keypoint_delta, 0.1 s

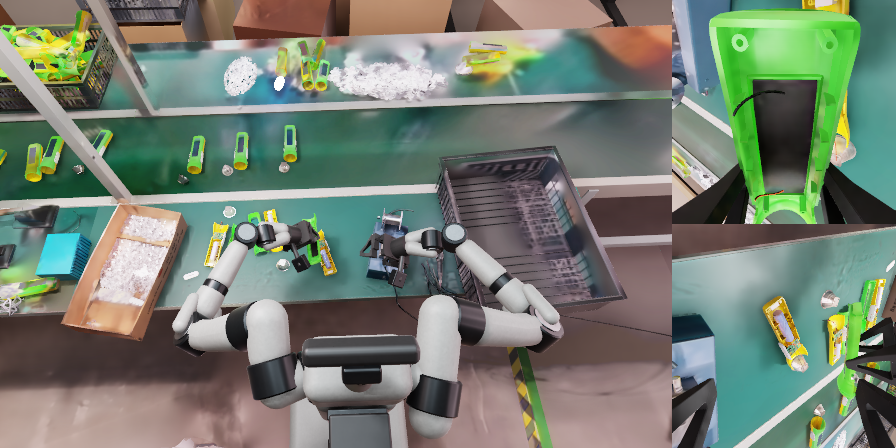R 105 1107 502, -65 76 7, -76 -65 2, 89. L -84 1162 591, 53 80 29, -81 58 -12, 41. Camera 1303, -1 87 48, 100 1 0

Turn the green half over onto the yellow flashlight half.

R495507505477490499495484499 L495497498551466505483511495
